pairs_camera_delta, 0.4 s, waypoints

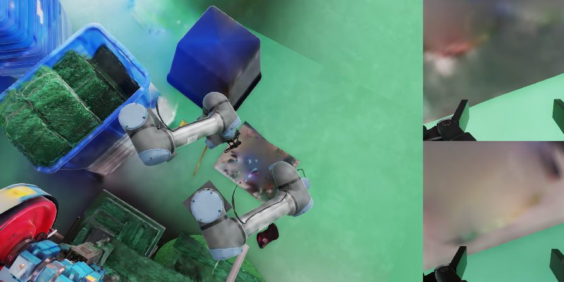R 146 -19 1971, 15 13 98, -86 50 6, 87. L 511 345 1892, -14 29 95, 87 -43 26, 88. Camera 1959, 0 -21 -98

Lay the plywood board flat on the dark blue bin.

R: position x=+3 y=+3 z=+2 | L: position x=-3 y=-3 z=+4 rotation rx=+0.1 ry=+0.0 rz=+0.0
